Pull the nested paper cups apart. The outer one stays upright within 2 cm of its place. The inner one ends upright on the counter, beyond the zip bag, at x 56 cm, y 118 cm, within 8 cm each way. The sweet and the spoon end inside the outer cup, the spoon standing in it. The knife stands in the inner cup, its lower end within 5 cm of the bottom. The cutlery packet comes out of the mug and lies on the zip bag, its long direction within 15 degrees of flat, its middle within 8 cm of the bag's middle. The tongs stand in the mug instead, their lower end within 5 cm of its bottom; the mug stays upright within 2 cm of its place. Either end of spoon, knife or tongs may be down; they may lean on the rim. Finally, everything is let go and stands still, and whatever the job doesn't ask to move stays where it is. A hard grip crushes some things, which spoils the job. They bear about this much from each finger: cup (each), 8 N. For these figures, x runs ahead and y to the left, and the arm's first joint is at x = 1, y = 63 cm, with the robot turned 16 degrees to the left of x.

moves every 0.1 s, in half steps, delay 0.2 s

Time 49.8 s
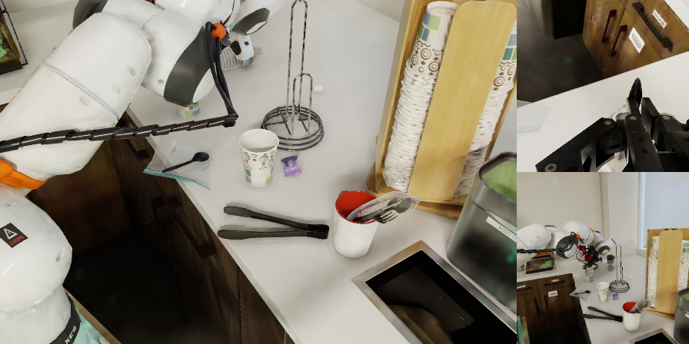C542 R443658525424565504489481597011e460582412

R498498496
hold
hold
R501496497
R501496497
R502496499
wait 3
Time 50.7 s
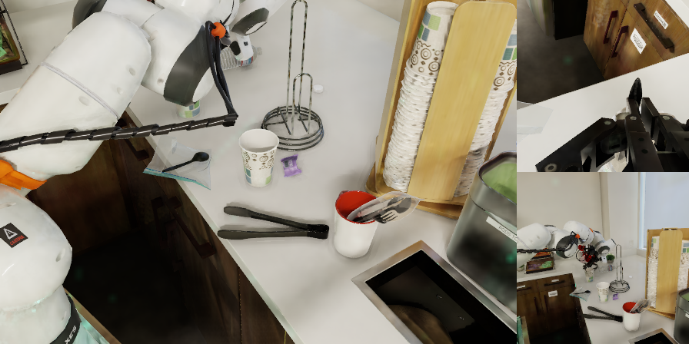C542 R443658525424565504488481598011e460582412

hold
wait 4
R498500501500502500524
R498500501500502500524
R503492501500500500524
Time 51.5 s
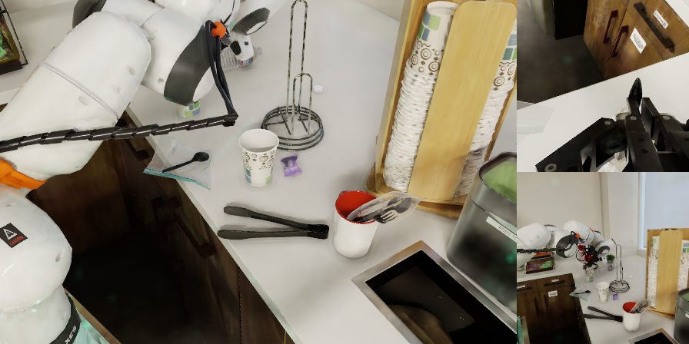C542 R443658525424565504489481598011e460582411

R507484501502500499514
R514464498503498492500
R520448496502494486500
R517454464503488472500
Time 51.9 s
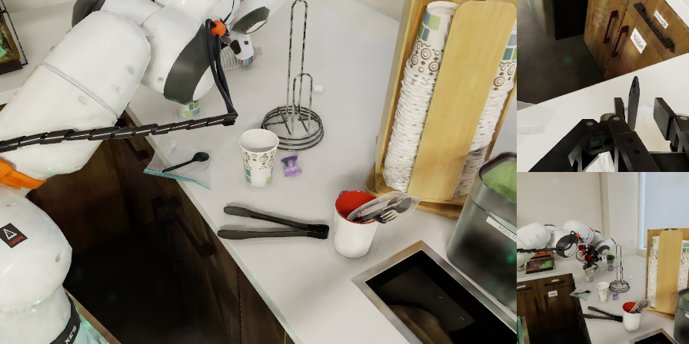C542 R443657525425566504489481598035e460580411

R510466432505482463500
R500490410506478454500
R496510397509476450500
R493522390508474448500
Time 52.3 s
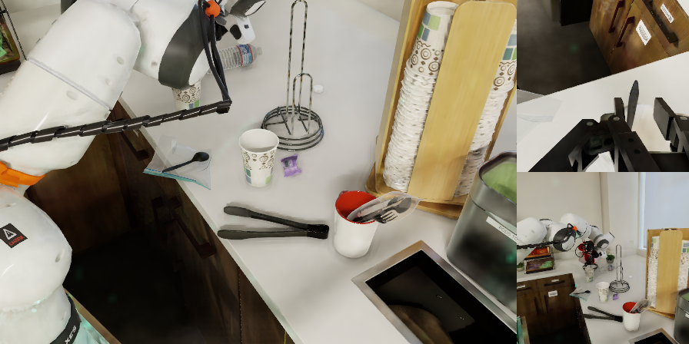C542 R445651522432573502482481597035e458572408

R495530389510474448500
R495532393510472448500
R494530398512472447500
R493528405512472447500
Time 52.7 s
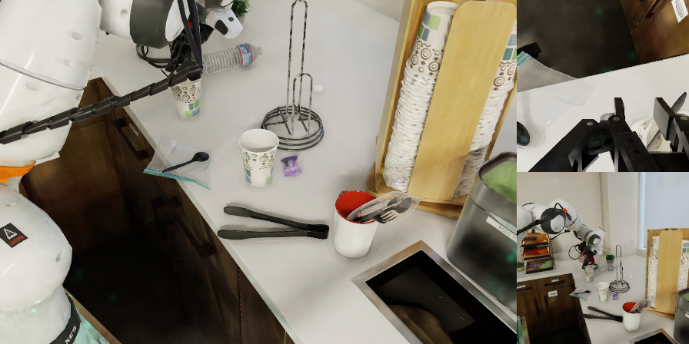C542 R444653509451587497468485594035e451554400

R493524409512472447500
R493522414512472449500
R492520418512472449500
R491518421512474449500
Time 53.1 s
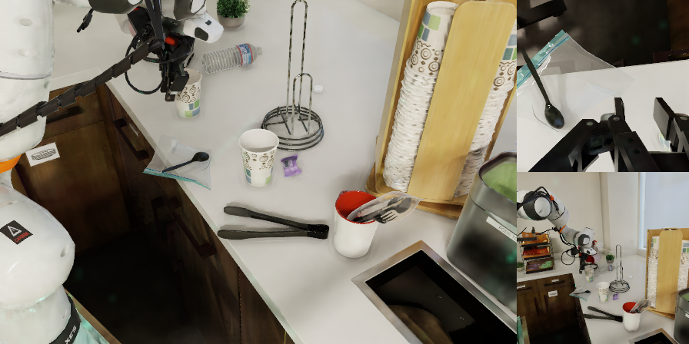C542 R444659495475597496454492589035e442542391

R489518424513474451500
R487518427513474451500
R486520428512474453500
R484520435513474455500
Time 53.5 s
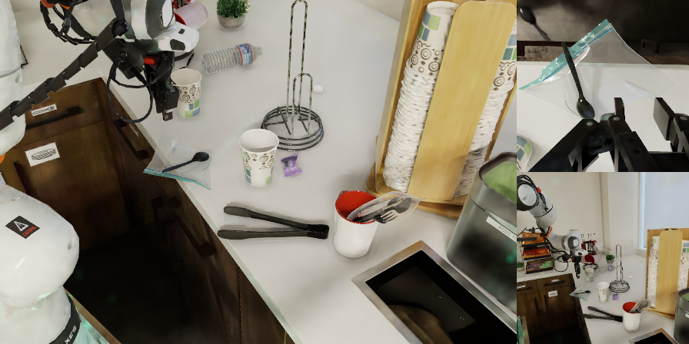C542 R444664482501600497443503582035e434535383

R483518442513476459500
R485516450511478465500
R484514459510480469500
R486514469510480474500
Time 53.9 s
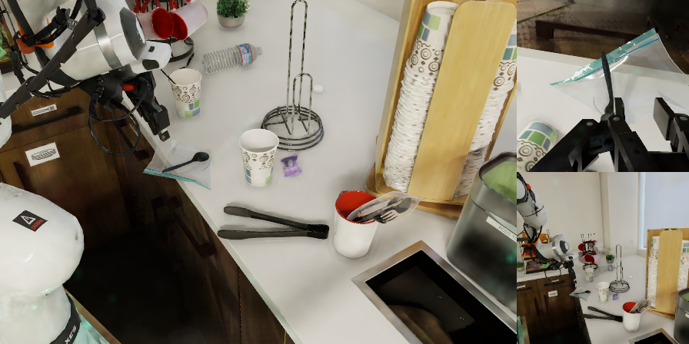C542 R444669469524597502436515576035e428531377

R487512480510482478500
R487506495509486485500
R486504504508488488500
R487502510507488490500
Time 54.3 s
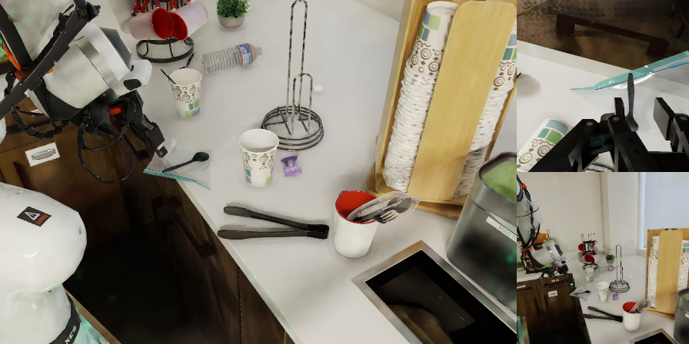C542 R444673460538592506434523572035e426529374

R488502512507488490500
R488500516506490493500
R488500518507492495500
R489502520507492495500
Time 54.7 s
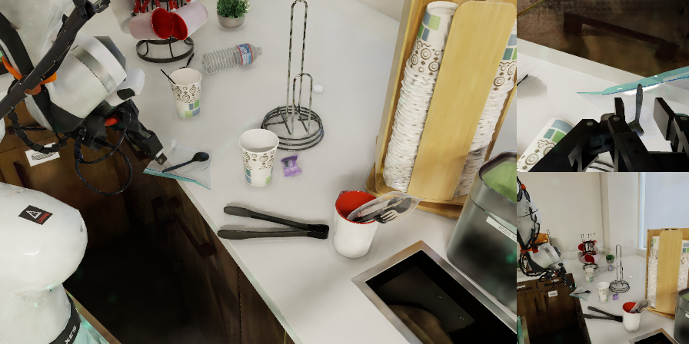C542 R444675457542590508433525570035e425529374

R490502522505490496500
R490506522505492496500
R490508526504492498500
R489506529504492498500
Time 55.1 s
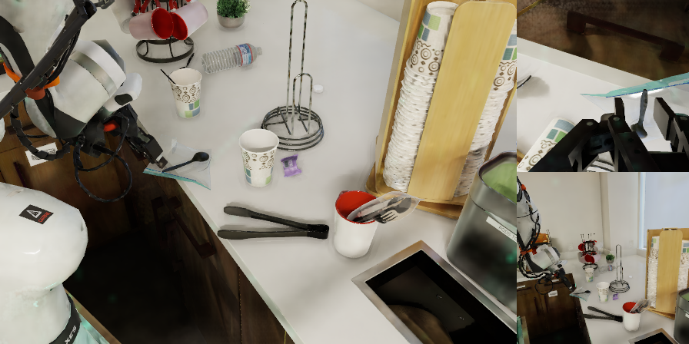C542 R444676455545589509433526570035e425529374

R487504530502492499500
R486504532503492501500
R486504532503494501500
R486504532503494501500
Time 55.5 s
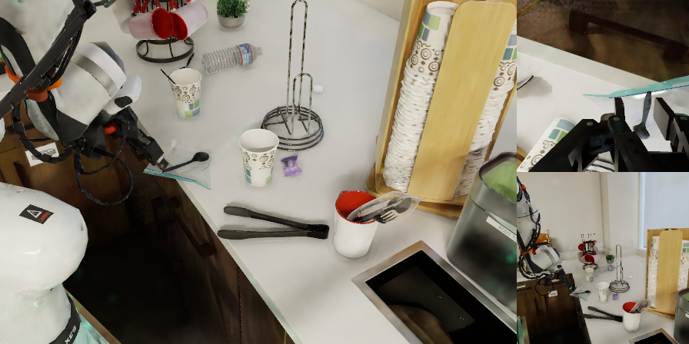C542 R445676455546588510433527569035e425529374

R486504532503494501500
R486504532503494501500
R490504526
R495504519
R500504509
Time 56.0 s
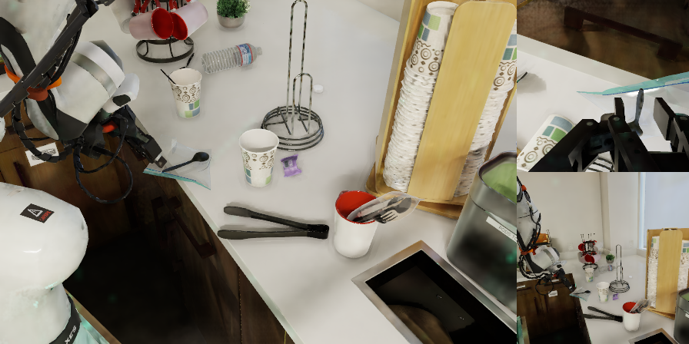C542 R443676457545588512432526568035e425529375

R502502504
hold
hold
R500496496
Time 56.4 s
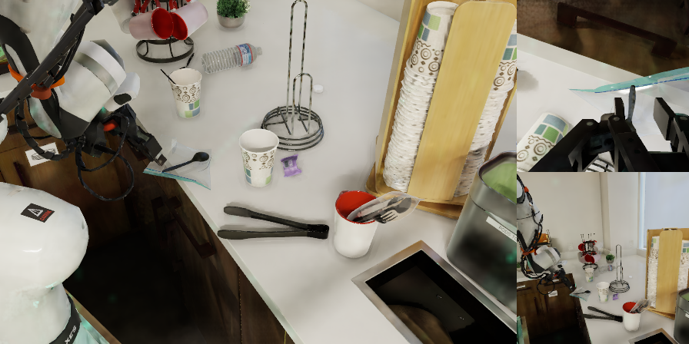C542 R443677459545589512431526568035e426530377

R500496496
R500496496
R500496496
R500496496
R500496496
R500496496
R500496496
R500496496
R500496496
R501498497
R499498498
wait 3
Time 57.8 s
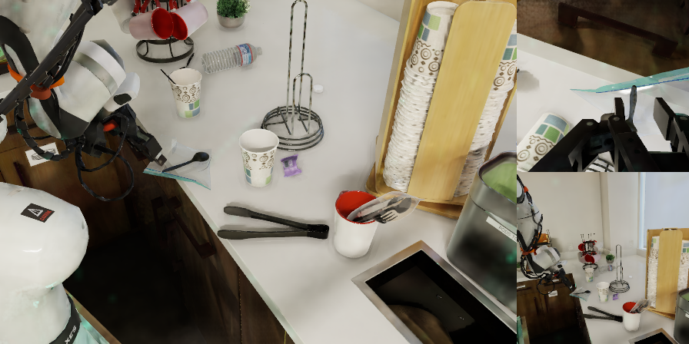C542 R443676459545588512431526568034e426530376

hold
R505510502504500505500
R511518504508500509500
R518530507515500515500
R525538507517502519500
R522538506514504516500
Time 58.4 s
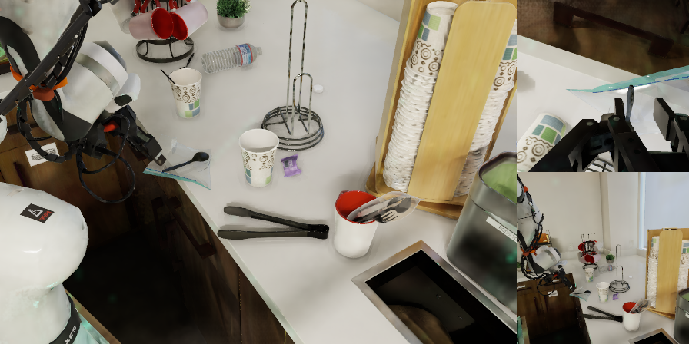C542 R443677459543589515430522568034e426530376

R518540505505504511500
R510540509501502506500
R506538513
R505530517
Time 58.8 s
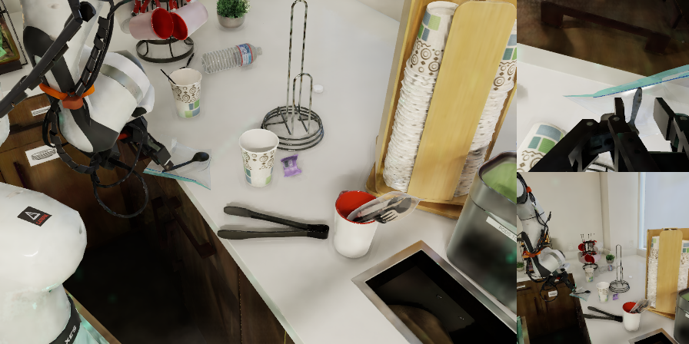C542 R446680459537590521429513569034e429531377

R511530519
R511530521
R513530519
R513530519
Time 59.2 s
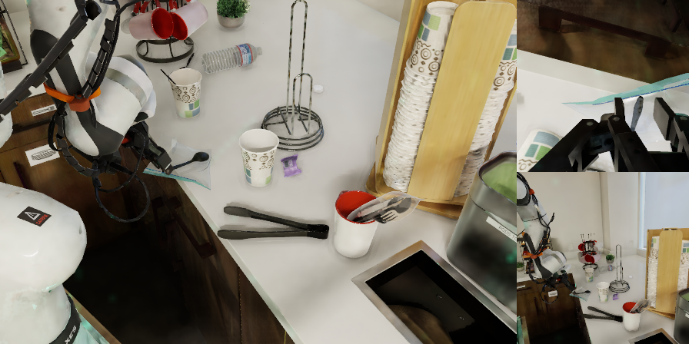C542 R446682459536591521429513569034e430532379

R513530519
R510526518
R507522516
R506518515
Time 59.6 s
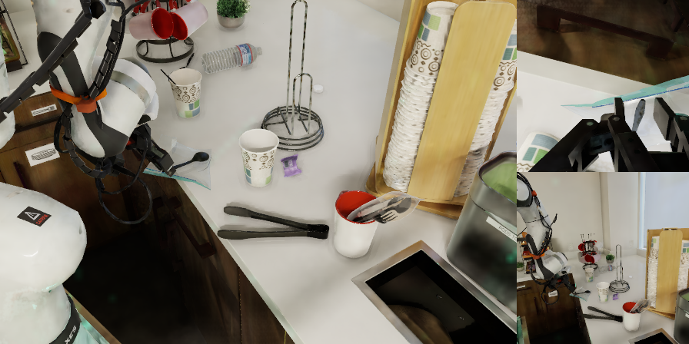C542 R447684459536591521429513569034e431533381

R506516515
R506516515
R506516515
R506514513
R504512509
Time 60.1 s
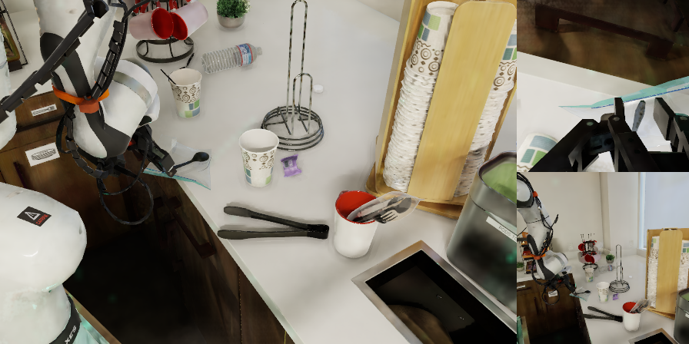C542 R447685460536591521429512569034e431534382

R502508505
hold
hold
R499496498
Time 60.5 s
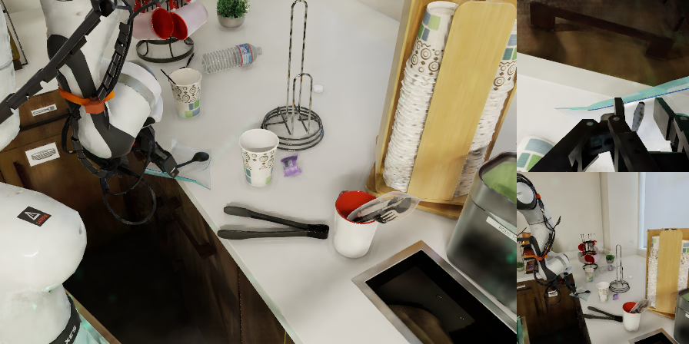C542 R448687461536591521429512570034e432535385

R499494498
R499494498
R499494498
R499494498
R499494498
R499494498
R499494498
R499496498
R498496496
R498498496
R498498495
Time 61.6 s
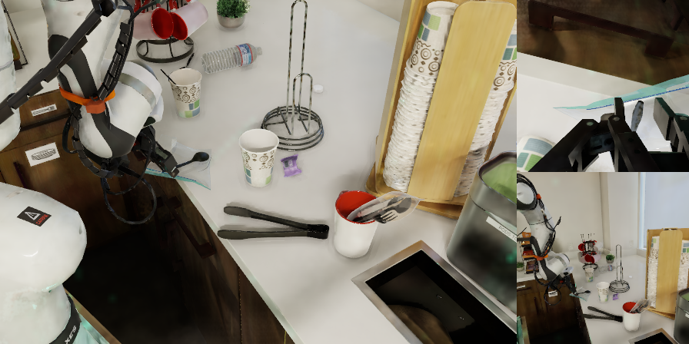C542 R448687462536591521429512570034e432535385

R498500495
R498500495
hold
hold
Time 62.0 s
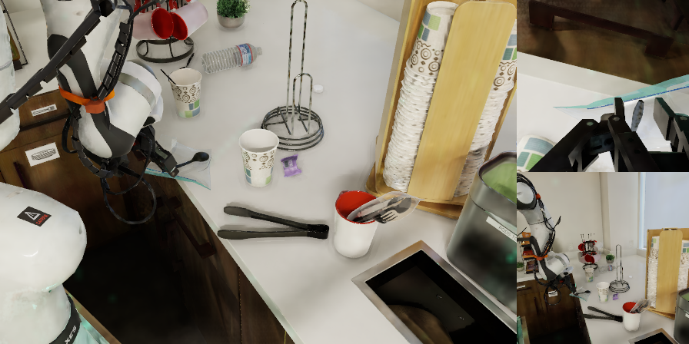C542 R448687461536591521429512570034e432535385

hold
hold
hold
R501500502500502500466
R501500502500502500466
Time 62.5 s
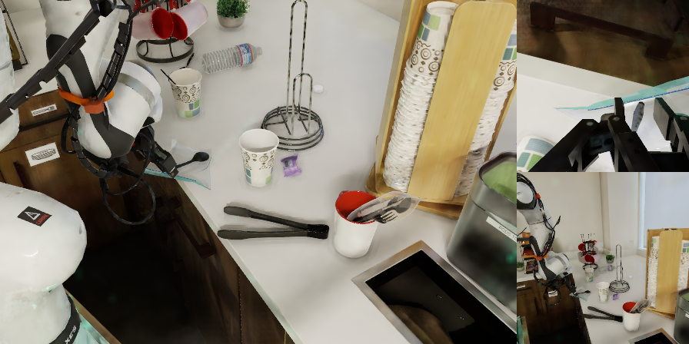C542 R448687461536591521429512570034e432535384

R503500501500502500469
R501500502500502500479
R501500502500502500489
R503500501500502500493
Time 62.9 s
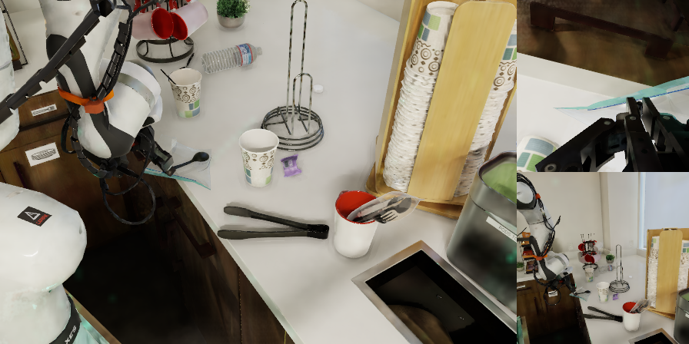C542 R448687461536591521429512570009e432535384

R503500501499500498493
R501500502499500498493
hold
hold
